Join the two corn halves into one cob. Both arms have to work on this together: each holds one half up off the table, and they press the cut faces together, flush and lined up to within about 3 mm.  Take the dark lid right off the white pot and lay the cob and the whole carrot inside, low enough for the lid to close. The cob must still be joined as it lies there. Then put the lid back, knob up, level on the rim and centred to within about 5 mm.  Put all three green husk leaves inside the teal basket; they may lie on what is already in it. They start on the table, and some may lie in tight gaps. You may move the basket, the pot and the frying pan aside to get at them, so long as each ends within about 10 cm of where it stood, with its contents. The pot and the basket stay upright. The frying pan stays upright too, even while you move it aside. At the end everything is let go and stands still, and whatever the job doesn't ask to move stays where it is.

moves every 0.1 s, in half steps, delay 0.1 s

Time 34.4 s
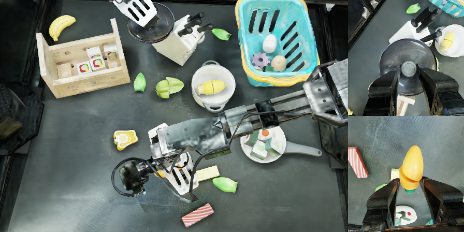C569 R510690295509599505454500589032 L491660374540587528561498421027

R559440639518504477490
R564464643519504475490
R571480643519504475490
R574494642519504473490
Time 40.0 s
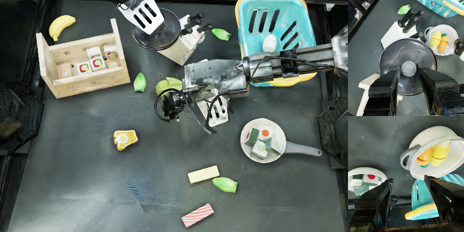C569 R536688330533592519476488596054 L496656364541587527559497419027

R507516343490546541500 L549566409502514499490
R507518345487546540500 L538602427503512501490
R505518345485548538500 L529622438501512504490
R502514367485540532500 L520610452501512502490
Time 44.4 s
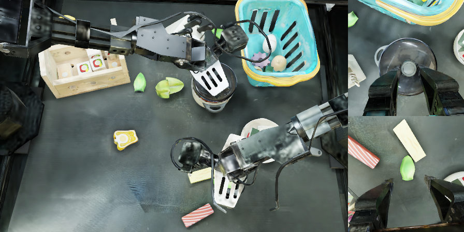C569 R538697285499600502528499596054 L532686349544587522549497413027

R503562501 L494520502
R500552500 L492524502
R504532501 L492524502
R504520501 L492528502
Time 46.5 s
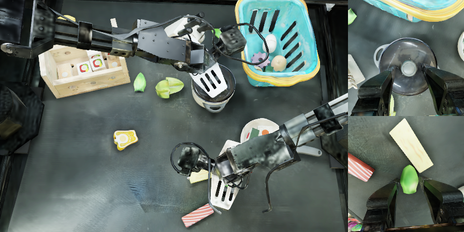C569 R538707285500600501530499595033 L532690349544587522549498413045

R500502500500500500468
R501502502
R500500500
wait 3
R500480500 L496480495
R500458500 L490458495
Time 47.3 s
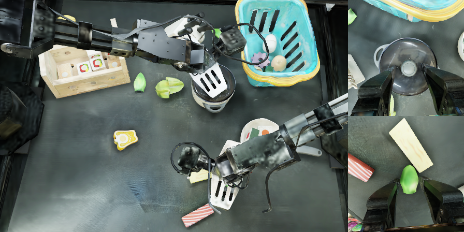C569 R538707285500600501530499595033 L531690350544587522549498413045

R500424506 L457430497499498498500
R490390509498498507490 L427406500501496496500
R495366531498494507490 L396412508501494496500
R501354550498492507490 L373434517501492497500
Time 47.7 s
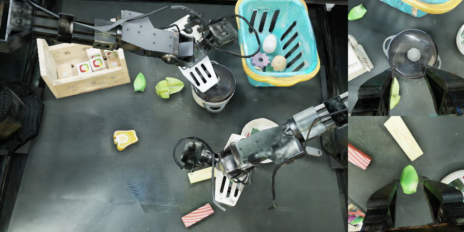C569 R540697287503600503529496596033 L522681349542588523551498414045

R509354568498492507490 L363448525501492497500
R512356578496492508490 L360454530501490497500
R520378596496492508490 L362454529501490496500
R529400610498492507490 L361460525499490498500
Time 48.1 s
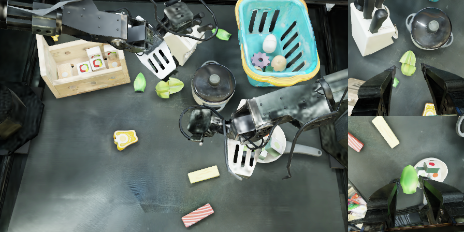C569 R544675299503600502522497597033 L499672352542587525555498417045

R534432626498494507490 L359462526500490500500
R540458632498494507490 L359466524500490500500
R544480639499494504490 L359468524500490500500
R546488639499494503490 L361472523499490503500
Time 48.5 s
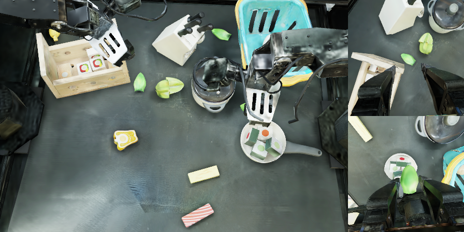C569 R550665322502600501516498599033 L474664357541586528560498420045

R545492637499494503490 L383478520499492503500
R545492637499494503490 L406484515499494503500
R546498639499494504490 L446496507
R545502637499494504490 L478504503
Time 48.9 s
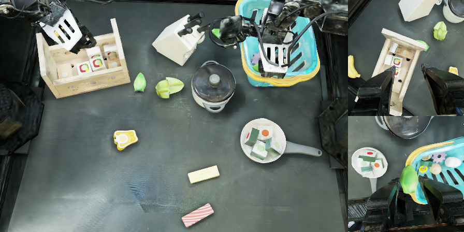C569 R559665347502600500510499599033 L455659360541586530563497422045

R541518636499494504490 L496510499
R538532633499494504490 L500510500
R524568602502496506490 L500510500
R512600570 L501508502
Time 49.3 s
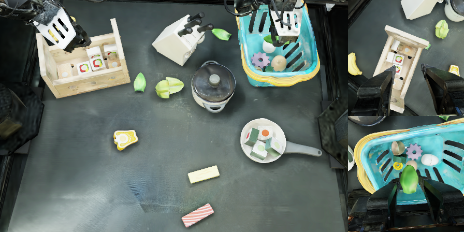C569 R568671370502600499505501600033 L453659360541586530563497423045

R500620532 L501508502
R497624511 L501506502
R497590505
R497556503
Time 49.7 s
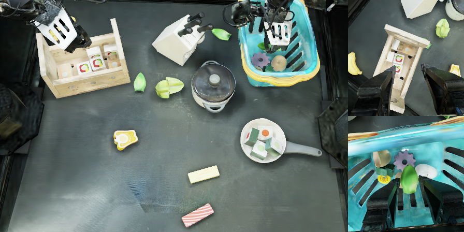C569 R569691375501600499504500600033 L453660360540587530563498423045

R497524503
R497508503
hold
R497498503
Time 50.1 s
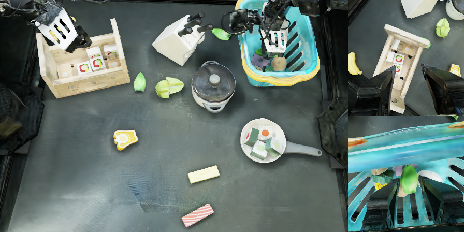C569 R569696375501600500504500600033 L453660360540587530563498423045

R497496503
R497496503
hold
hold
hold
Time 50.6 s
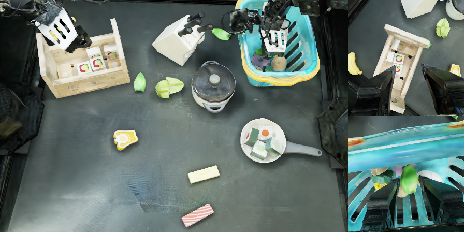C569 R569696376500600499505501600033 L453660360540587530563498423045

hold
R498498501500498500514
R498498501500498500513
R499498503500500500511
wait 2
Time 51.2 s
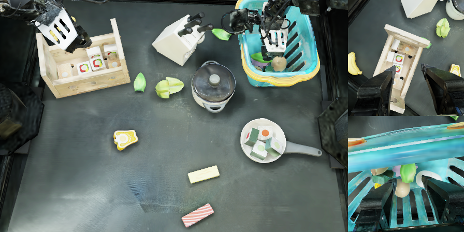C569 R569696376500600499504501600044 L453660360540587530563498423045

hold
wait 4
R500476500
R500450500
R499400498
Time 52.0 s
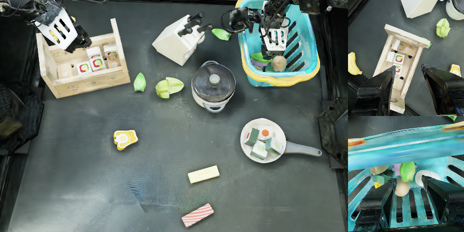C569 R569694376501600499504501600044 L453660360540587530563498423045

R498362501
R468372525503514501510
R438398549503526501510
R406440574501540502506
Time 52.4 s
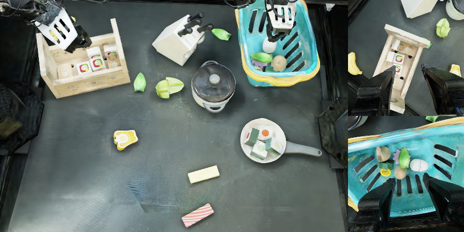C569 R566674379500600499510501600050 L453660360540587530563498423045

R389466588500546500500
R380488593500550500500
R377496594498552501500
R389536581491552499500
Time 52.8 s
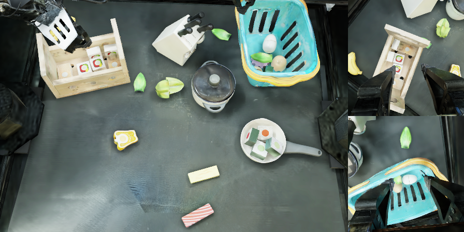C569 R547669396501600499540500591054 L453660360540587530563498423045

R405568570485552499500
R441600540479542488500
R477616528477536480500
R500500500500500500500
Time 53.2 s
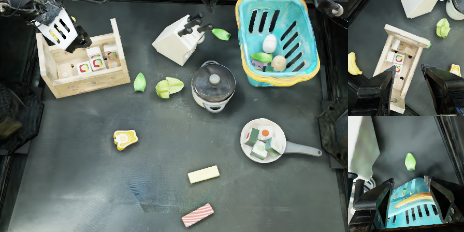C569 R533680400504599489557507582054 L453660360540587530563498423045

R500500500500500500500
R504466507506500506500
R497482505
R499486504
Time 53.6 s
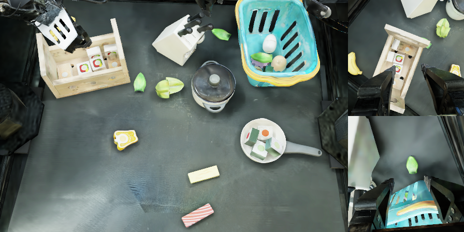C569 R532683401506599487558508581054 L453660360540587530563498423045

R502486506
R503468501509500508500
R508450498515498514500
R522420483520502517494
R531400467524508516494
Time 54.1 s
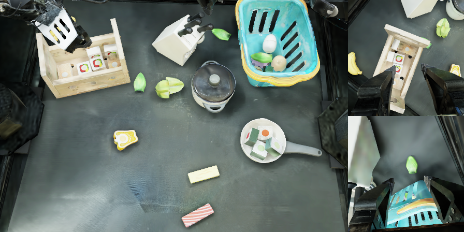C569 R533680400502600491558507581053 L453660360540587530563498423045

R544404442521532508500
R551418423517554501500
R542452413508566498500
R537478417501570497500
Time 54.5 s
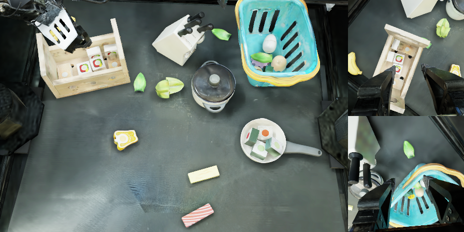C569 R541666392498600502577500564048 L453660360540587530563498423045

R535500426497572499500
R536510428497574499500
R528518437500560500500
R522524445500546500500
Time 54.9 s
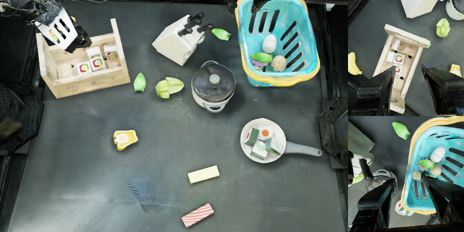C569 R547666380501600501598499520048 L453660360540587530563498423045

R512516465503524501500
R504506480502508499500
R501500489
R501500489
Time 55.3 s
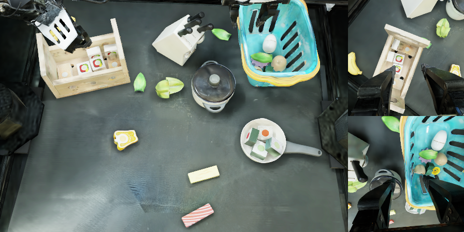C569 R549668376501600502600499504048 L453660360540587530563498423045

R501498489
R501500491
R499500492
R501500496
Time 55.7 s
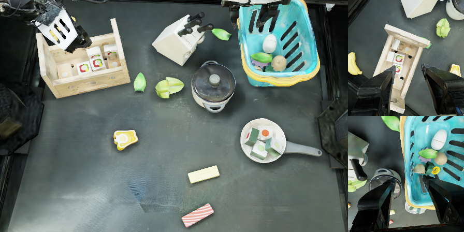C569 R549668375501600502600499504048 L453660360540587530563498423045

hold
hold
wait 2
R506524500498498501500
R513548502496496501500
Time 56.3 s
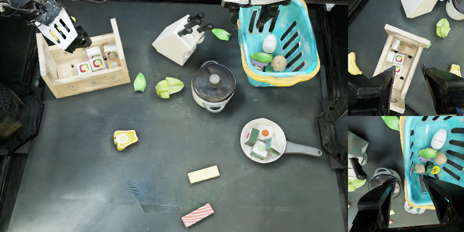C569 R549669374501600502600499505048 L453660360540587530563498423045

R511560503
R510562505
R503556503
R501550502
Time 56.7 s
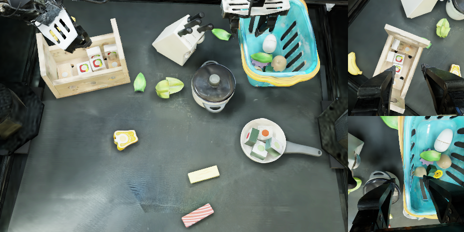C569 R550677373500600502600500507048 L453660360540587530563498423045

R501534502
R503522503
R503514501
R503512501
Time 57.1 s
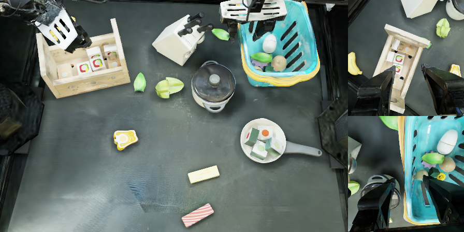C569 R550681374500600502600500507048 L453660360540587530563498423045

R504512501
R504512501
R503506503
R501504504
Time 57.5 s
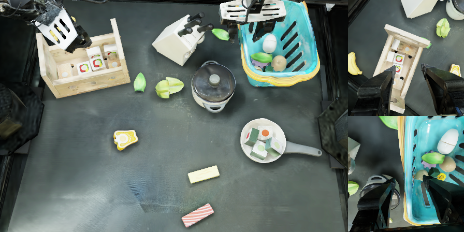C569 R550682373500600501600499507048 L453660360540587530563498423045

hold
hold
hold
hold
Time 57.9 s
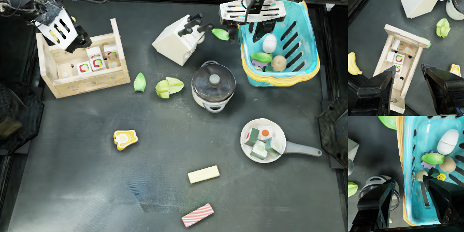C569 R550682374501600500600499506048 L453660360540587530563498423045

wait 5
R500498500500500500460
R498498501500500500460
R498498501500500500465
R498498501500500500484
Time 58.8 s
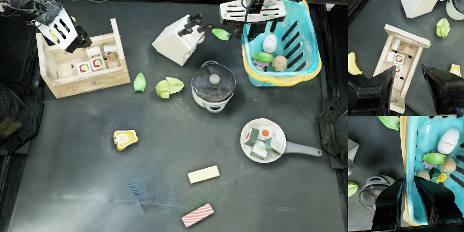C569 R550682374501600500600499506016 L453660360540587530563498423045

R500498500500500500484
R500498500500500500484
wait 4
R512500498500506500490
R524500497500510500490
R540500494500514500490
